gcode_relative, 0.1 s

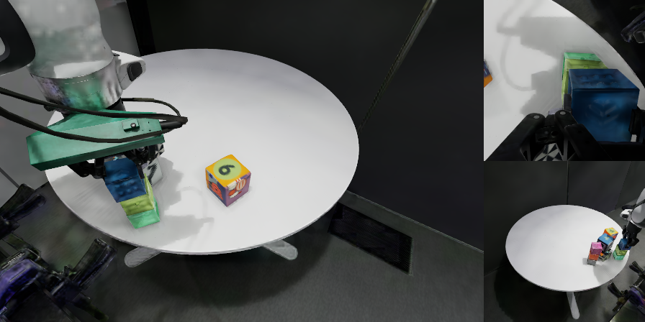R 388 -128 140, -1 0 -100, -81 59 1, 48. Camera 247 -426 493, 61 29 -74, 50 -87 7

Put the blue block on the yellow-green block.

G91 G1 X0.6 Y0.0 Z0.3 A0.0 B0.0 C0.0 S8.6
